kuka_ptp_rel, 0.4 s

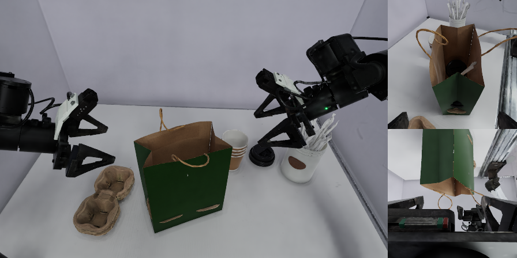R joints 28 86 97 -66 -41 -43, 253 -137 338, 6 78 -63, -100 9 2, 92. L joints -24 54 59 -40 37 22, 210 193 316, 35 -82 -45, -92 -40 1, 92. Camera -149 14 676, 75 -1 -66, 2 -100 3

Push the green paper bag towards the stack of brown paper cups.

R: PTP_REL {A1 -0.02, A2 -0.01, A3 -0.01, A4 0.04, A5 -0.10, A6 -0.04}
R: GRIP(92.4)
L: PTP_REL {A1 0.25, A2 -0.18, A3 0.06, A4 0.04, A5 0.16, A6 0.13}
L: GRIP(92.2)
